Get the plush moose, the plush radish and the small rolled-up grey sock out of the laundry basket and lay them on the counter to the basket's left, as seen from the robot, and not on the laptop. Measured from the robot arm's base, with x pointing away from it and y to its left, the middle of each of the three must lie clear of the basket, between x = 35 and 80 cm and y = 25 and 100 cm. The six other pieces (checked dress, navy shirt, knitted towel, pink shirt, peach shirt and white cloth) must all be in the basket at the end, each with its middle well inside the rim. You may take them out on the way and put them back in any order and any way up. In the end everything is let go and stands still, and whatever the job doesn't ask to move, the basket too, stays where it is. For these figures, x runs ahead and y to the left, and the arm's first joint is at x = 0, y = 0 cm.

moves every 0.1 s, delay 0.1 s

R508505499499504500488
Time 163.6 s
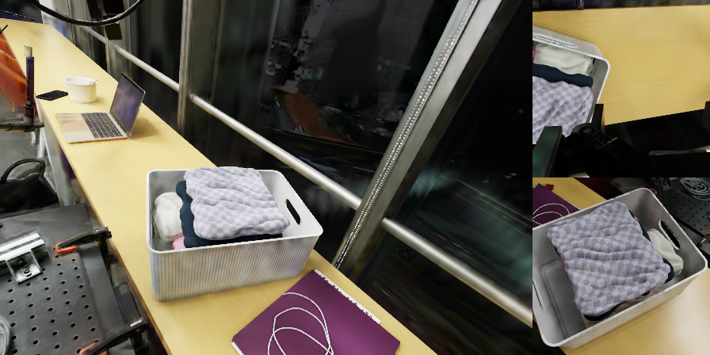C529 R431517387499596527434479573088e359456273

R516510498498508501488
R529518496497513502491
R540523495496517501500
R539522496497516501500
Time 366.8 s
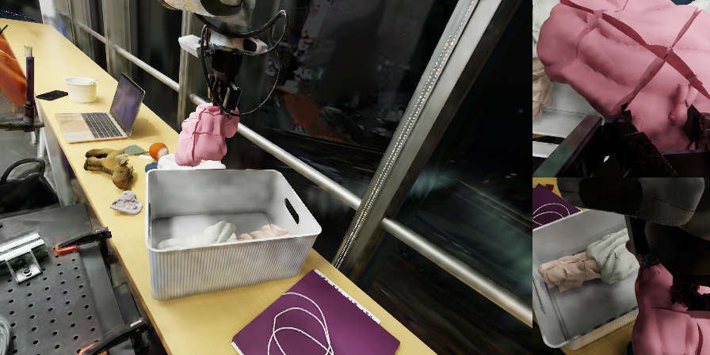C529 R483560422500600499453501588046e411468329

R522503460502518499490
R522504461502519499490
R522506461502519499490
R520507466502518499490
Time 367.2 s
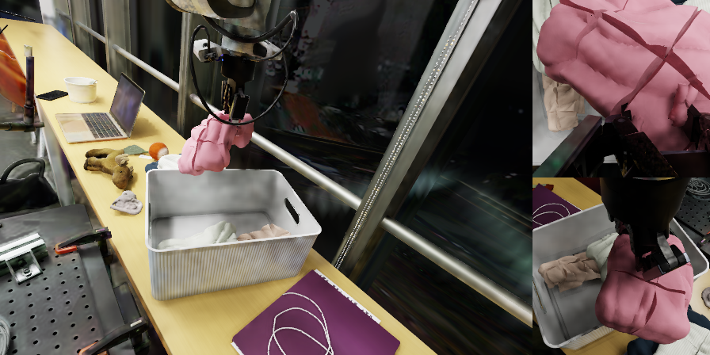C529 R491560409500600498471501596046e412466324

R520514467502519499490
R520520467502522499490
R513519476502517499490
R510527481502518499490
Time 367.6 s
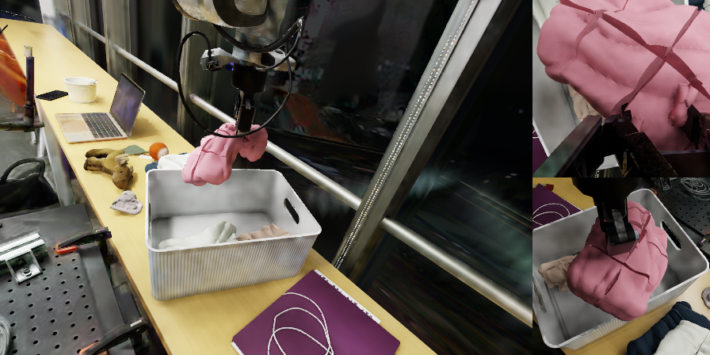C529 R498563399499600498491502600046e412465322

R508534484502520498490
R506530490502516498490
R504538494502516499490
R504544498502517499490
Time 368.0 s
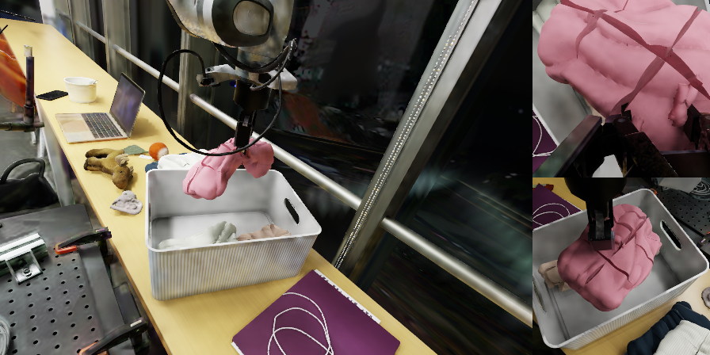C529 R499570394499600499508501600046e414465322

R504547500502517499490
R504552501501517499490
R503554502501517499490
R502554503501517499490
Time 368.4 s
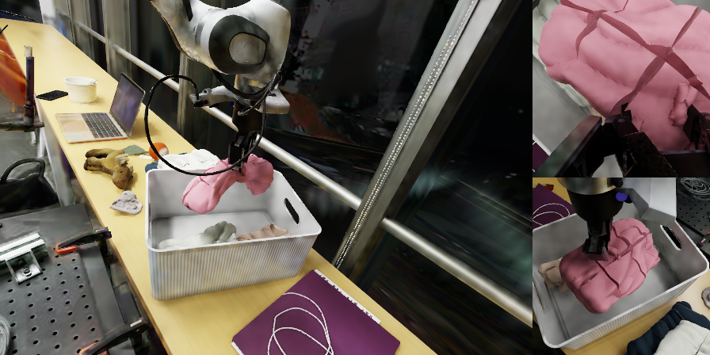C529 R500583393499600499526501597046e416468324

R501555504501515499490
R501553504501512498490
R501548504501509498490
R501535504501505498490
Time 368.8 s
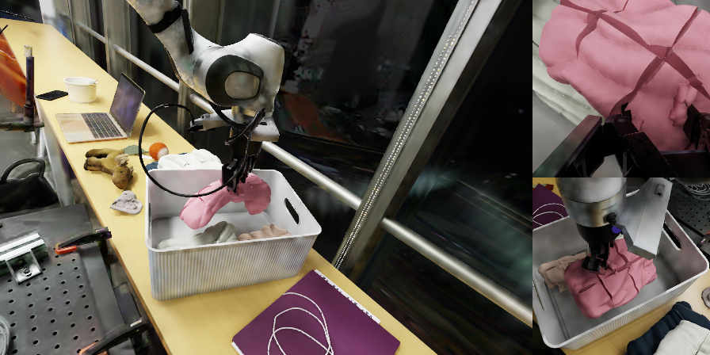C529 R500597393498600499539502592046e420472328

R501530504501503498490
R501525504
R501524504
R501521503
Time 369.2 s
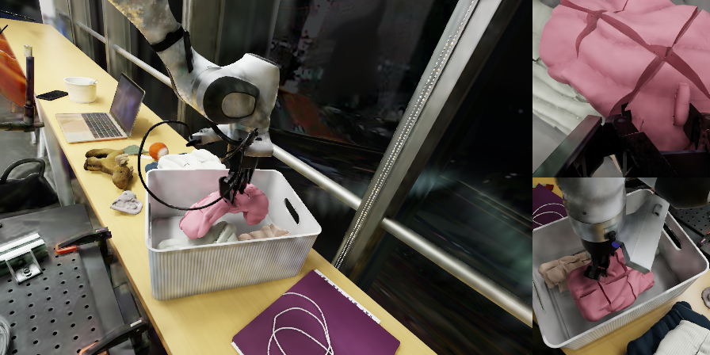C529 R500604393499600499541502591046e422475331

R501520503
R501519503
R500518503
R500518504
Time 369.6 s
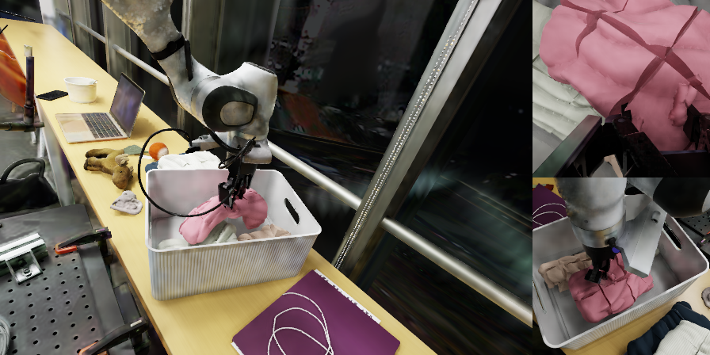C529 R500607393499600499541502591046e423477332

R500518504
R500517504
R500514504
R500511504
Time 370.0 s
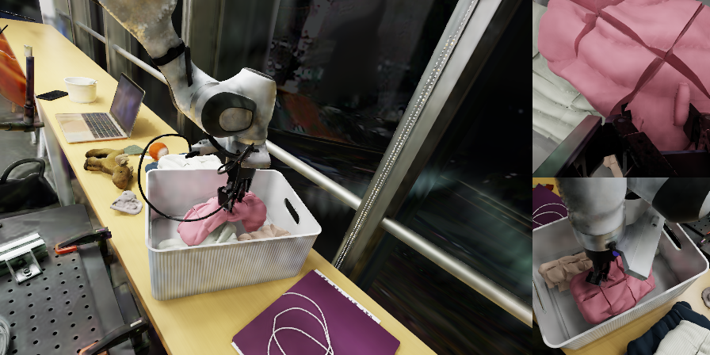C529 R500610393499600499541502591046e424478332

R500509504
R500508504
R499508503
R499506502
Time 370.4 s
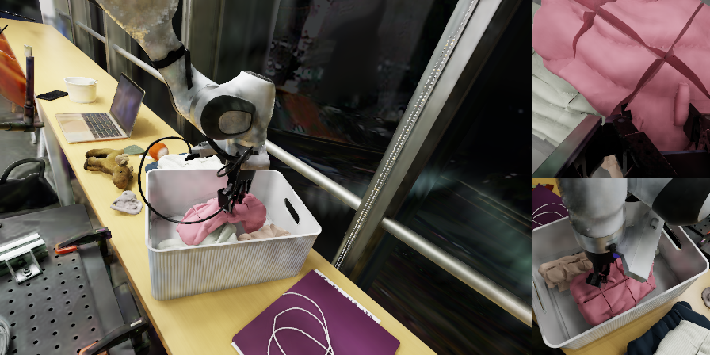C529 R501611394500600499541501591046e424479333

R498504501
R498501501
hold
R499498500
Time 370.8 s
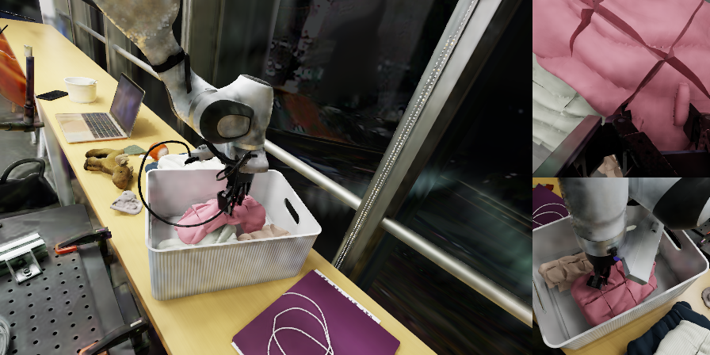C529 R501612394500600500541500591046e424479334

R499498499
R500498499
R500498499
R500498499
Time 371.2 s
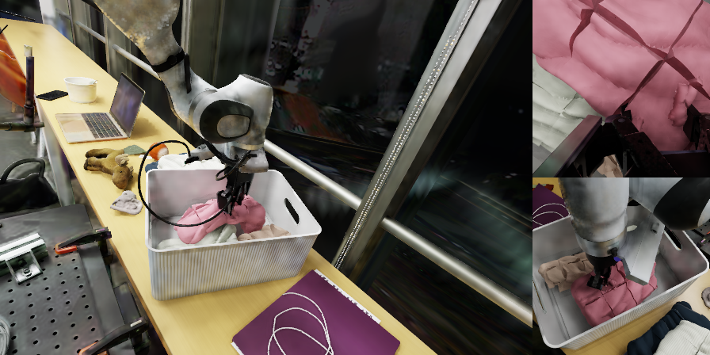C529 R501612394500600500541500591046e424479333

R500498499
R500498499
R500498499
R499498499
R499498499
R499498499
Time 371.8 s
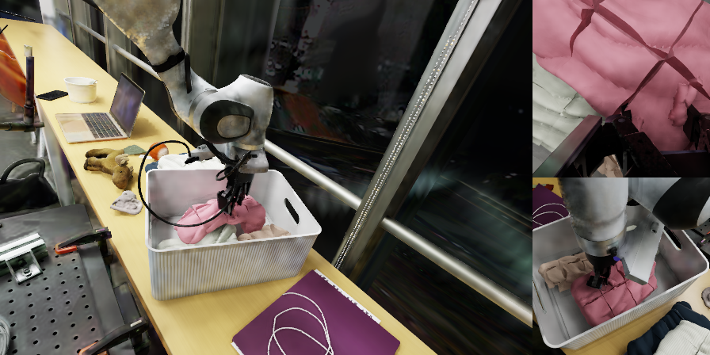C529 R501612394500600500541500591046e425479333

hold
hold
hold
hold
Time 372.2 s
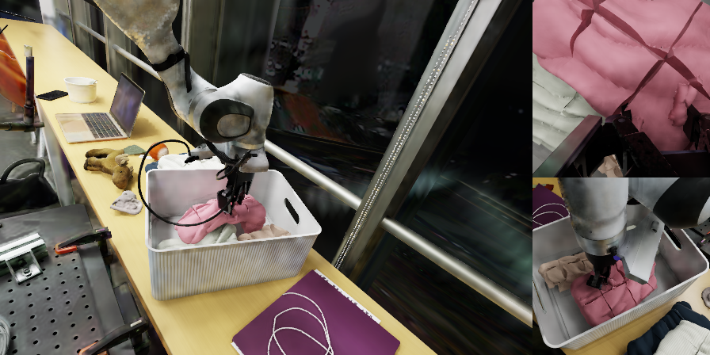C529 R501612394500600500541500591046e424479333

hold
R500500500500500501526
R500499500500500501526
R500499500500500501526
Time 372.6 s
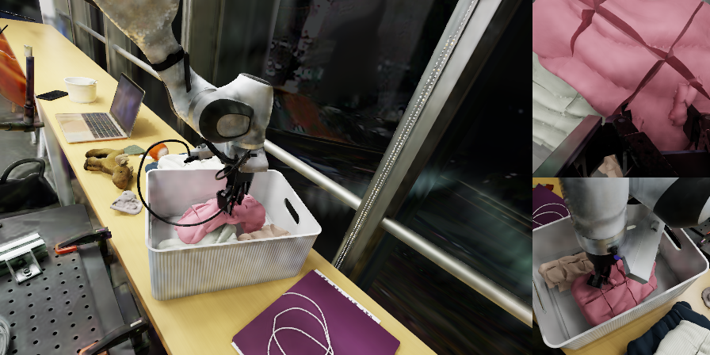C529 R500612394500600500541500591054e424479333

R500498500500499500518
R500491500500499500509
R499484500
R499469499
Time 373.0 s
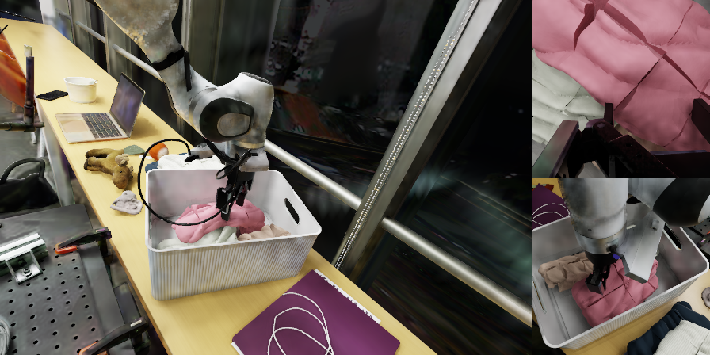C529 R501610395501600501542499591072e424478332

R497456498
R493441494499498501500
R490431491498497501500
R482429496498495501500
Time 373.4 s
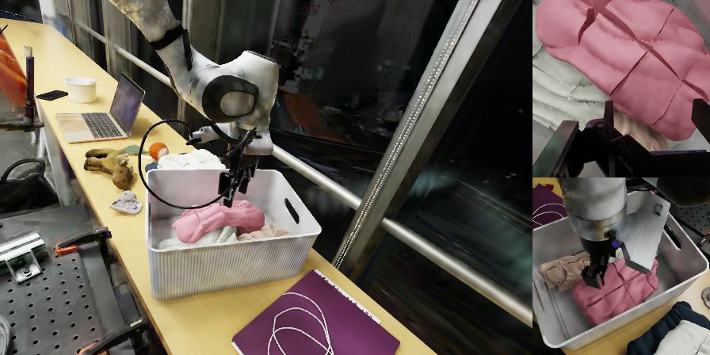C529 R500596395500600502542498591072e419472328

R475432501498493500500
R471455515498493500500
R469477526498493499500
R471495533497494499500
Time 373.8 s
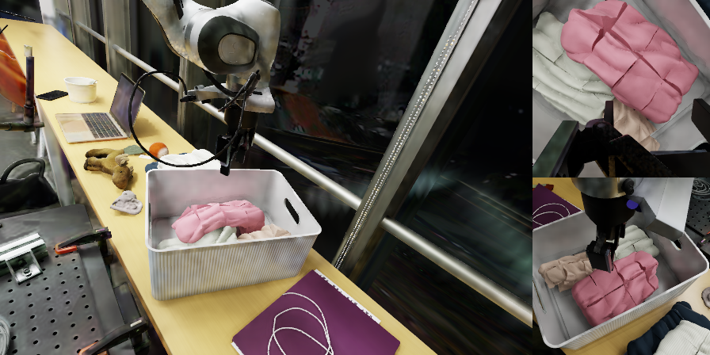C529 R493577399499600503536497593072e412465323

R475505537496495499500
R478508539496496499500
R482508542497497499500
R492508531497499499500
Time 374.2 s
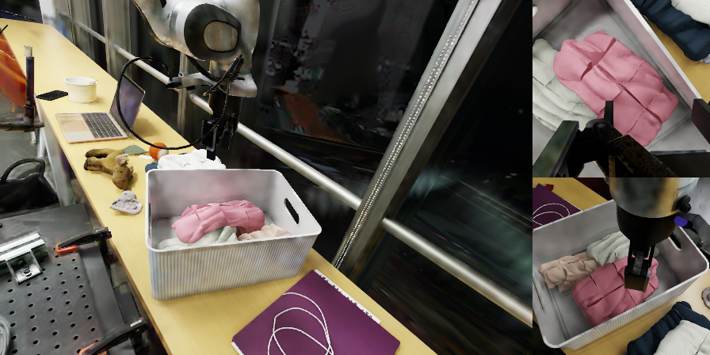C529 R483577410499600503531498595072e410465326

R494508533497499499500
R493508535497498499500
R489508542497498499500
R493508534496498499500
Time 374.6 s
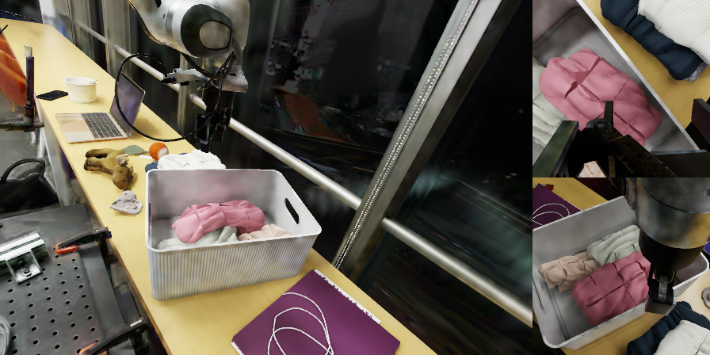C529 R478577419499600503529497596072e410467329

R492508536496498499500
R491509539497498498500
R489509544497498498500
R493509535497499498500
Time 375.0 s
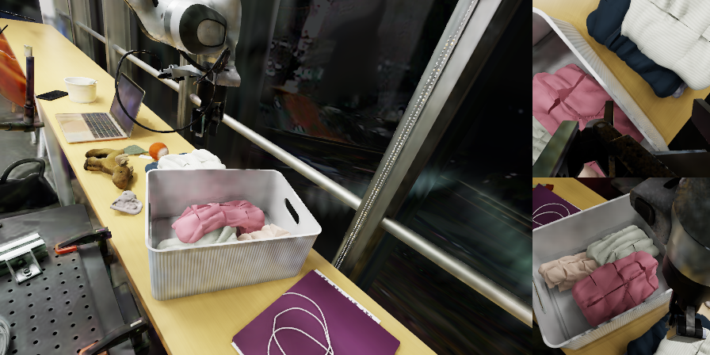C529 R472578429498600503526498596072e410470334

R493509534497499498500
R495509532497499499500
R496508531497499499500
R496508529497499498500
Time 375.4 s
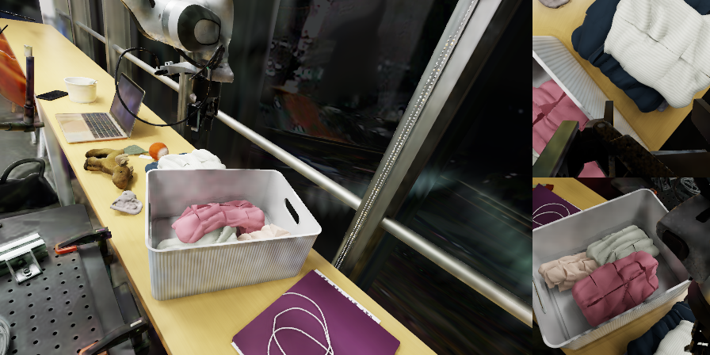C529 R468578437498600503524498597072e410473338

R497508526497499498500
R500509519497500498500
R502508517497500498500
R503508515497500498500
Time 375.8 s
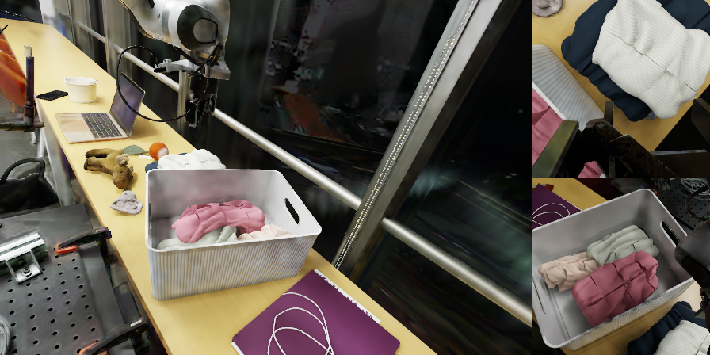C529 R465578442498600502523498597072e410476341

R502508515497500498500
R501508515497500498500
R500508515497500498500
R500508515497500498500
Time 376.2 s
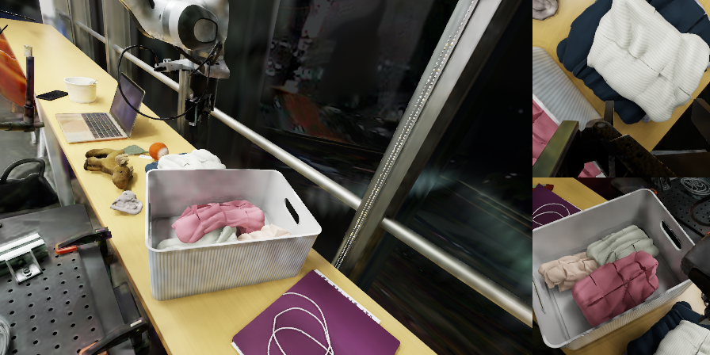C529 R464578445498600502522498597072e410477343

R502508512497500498500
R504508510497501498500
R505508507497501498500
R505508506497501498500
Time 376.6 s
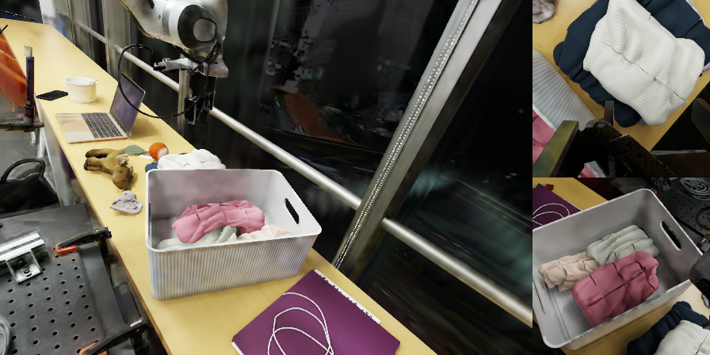C529 R464578447498600502522498598072e410478344

R505508506497501498500
R505508505497501498500
R505507506
R504505505
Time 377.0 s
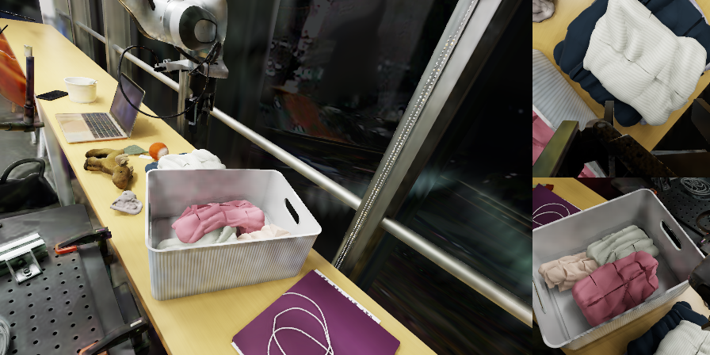C529 R464580447499600500523500597072e410480345

R503502503
R503499501
R501497499
R500497498
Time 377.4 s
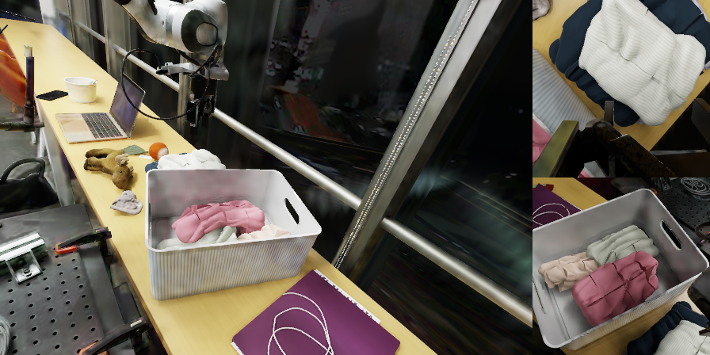C529 R465581449500600499523501597072e411482347

R499498498
R499499498
R498499498
R498499498
R498499498
R499499498
R499499498
R500511494500498500507
R501523491500496500507
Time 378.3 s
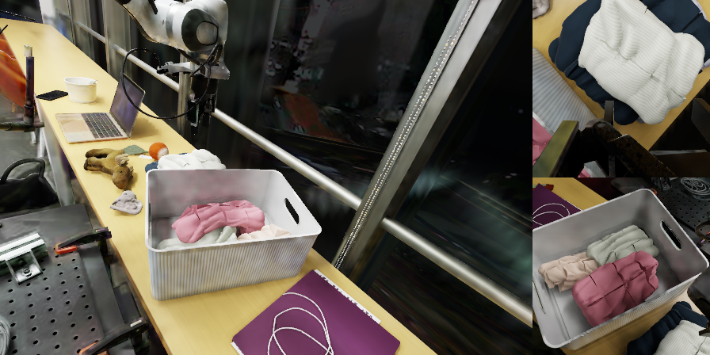C529 R465581448500600499523501597074e411482347

R502536488501493500505
R505545489502491500500
R506551489502490500500
R507539494502492500500
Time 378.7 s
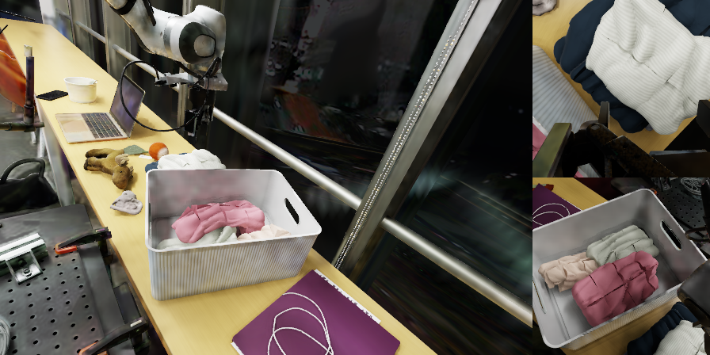C529 R465591444499600497518503598079e411482347

R507540496503492499500
R507541498503492499500
R506543498503492499500
R506535500503494500500
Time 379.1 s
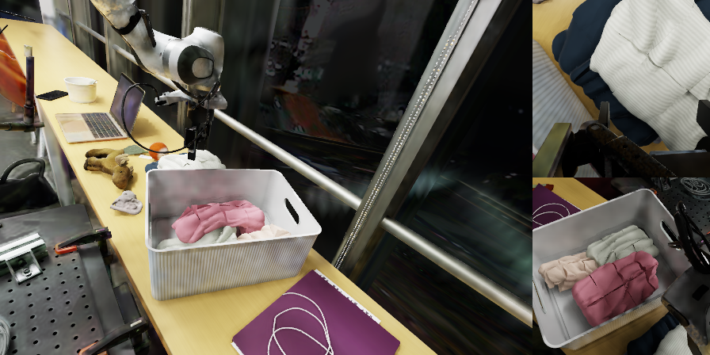C529 R465602441500600497513503599079e413485348

R506532502503495500500
R506528504503496500500
R505524505503497500500
R504523506503497500500
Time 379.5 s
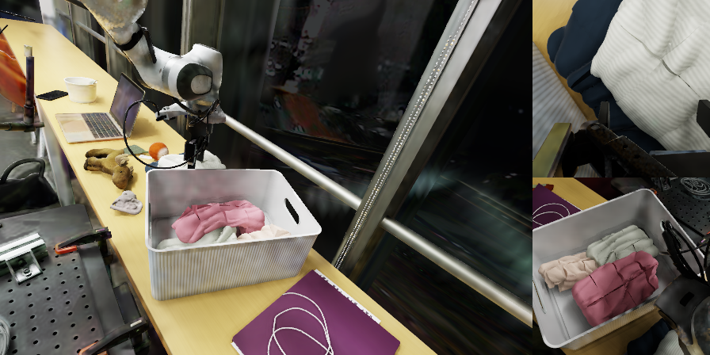C529 R466610440499600497511503599079e414488350

R504522506503497499500
R505520507504497499500
R505516507503497499500
R504514506503497500500
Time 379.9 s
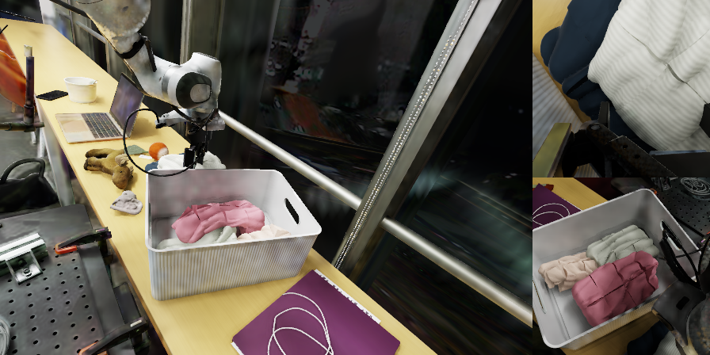C529 R465614440499600497511503599079e415490351

R504514506503497500500
R505514507503498500500
R505515507503498500500
R505514507503498500500
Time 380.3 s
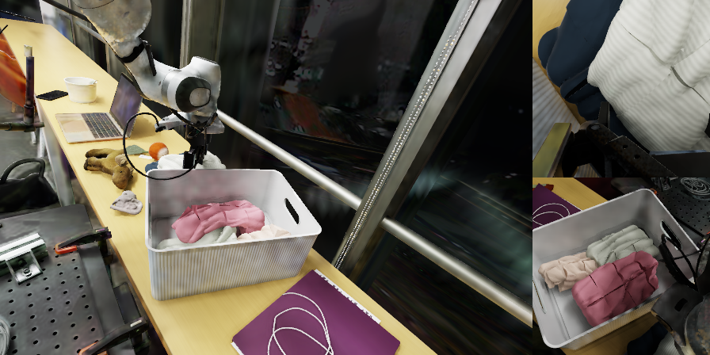C529 R465617440499600497511503599079e415491352

R505511508504498499500
R506509508504498499500
R506507508503498500500
R505506506503498500500
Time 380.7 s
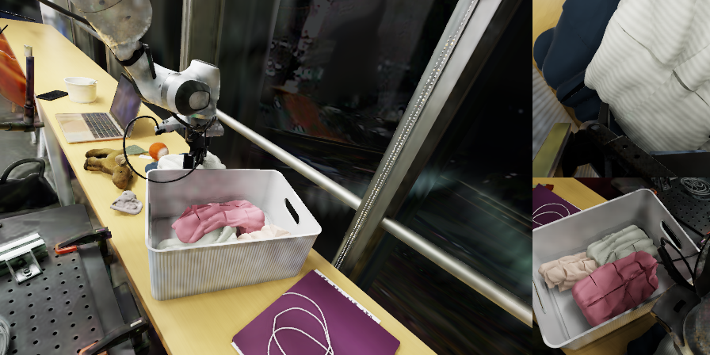C529 R465618440500600497511503599079e415492352

R505506506503498500500
R504506506503498500500
R502505505
R500503504
